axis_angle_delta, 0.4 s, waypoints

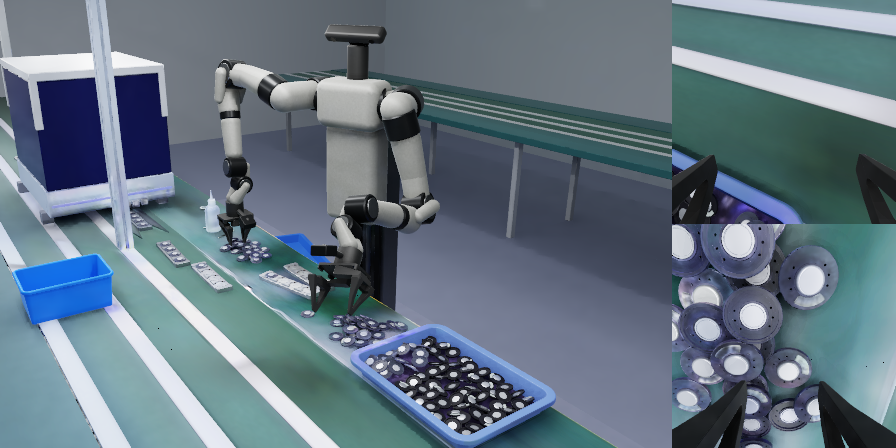R 131 -388 42, -1 1 -100, 92 -40 -1, 46. L 590 282 185, 73 13 -67, -2 -98 -20, 89. Base. Camera 1628 960 825, -79 -51 -34, -54 84 0

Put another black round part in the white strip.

right position: 0.0 0.0 -0.2; rotation: -0.98 0.18 -0.02 0.3; gripper: 4.7
left position: 0.0 0.0 0.0; rotation: -0.55 0.82 -0.14 0.2
base: -0.1 0.0 0.0
